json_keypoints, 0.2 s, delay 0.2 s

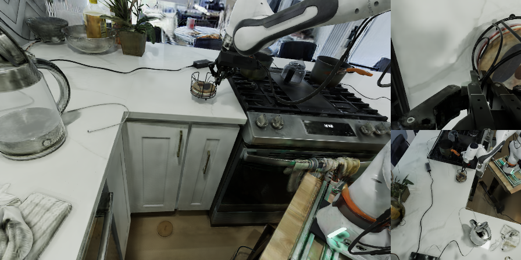R 640 -71 94, 22 -11 -97, 67 74 7, 5. Camera 211 625 451, 46 -64 -62, -73 -66 14
{"arm": {"points": [613.4, -58.7, 210.8, 631.5, -80.8, 93.6, 648.3, -62.0, 95.4]}}

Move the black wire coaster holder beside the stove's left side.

{"arm": {"points": [599.1, -75.1, 197.3, 620.6, -95.2, 80.6, 633.9, -80.3, 82.2]}}
